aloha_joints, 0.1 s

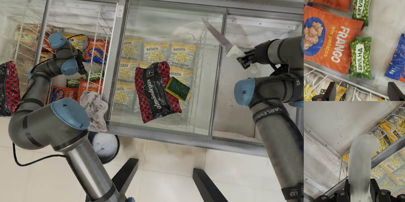R joints -76 -124 -82 -47 100 148, 757 -207 600, 20 22 -95, -74 67 0, 32. L joints -58 -161 -59 -56 92 -79, 715 612 258, -11 0 -99, 93 35 -11, 76. Camera 462 83 1343, 9 7 -99, 14 -99 -6
[-1.014, -2.806, -1.038, -0.981, 1.611, -1.374, 0.87, -1.330, -2.171, -1.429, -0.826, 1.739, 2.578, 0.36]

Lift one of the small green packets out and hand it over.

[-1.012, -2.910, -0.973, -0.944, 1.612, -1.372, 0.87, -1.254, -2.266, -1.294, -0.854, 1.744, 2.586, 0.00]
